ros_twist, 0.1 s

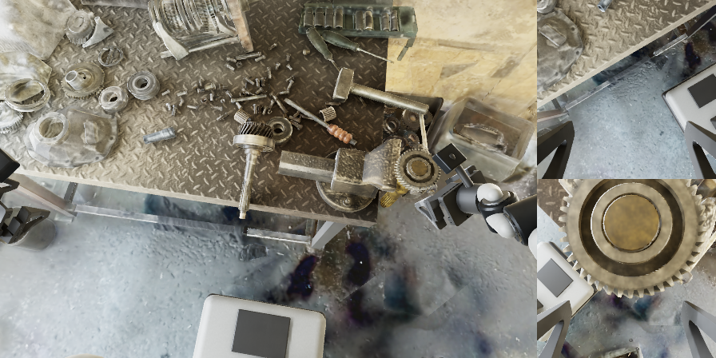R 427 -328 213, 31 34 -89, 69 -72 -3, 89. L 270 465 289, 44 -25 -86, -51 -86 -1, 88. Camera 124 -19 1000, 34 5 -94, 15 -99 0

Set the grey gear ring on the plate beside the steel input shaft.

right_twist: {linear: {x: -0.001, y: 0.004, z: 0.006}, angular: {x: 0.00, y: 0.00, z: 0.00}}
right_gripper: {position: 0.090}
left_twist: {linear: {x: 0.000, y: 0.000, z: 0.000}, angular: {x: 0.00, y: 0.00, z: 0.00}}
left_gripper: {position: 0.090}
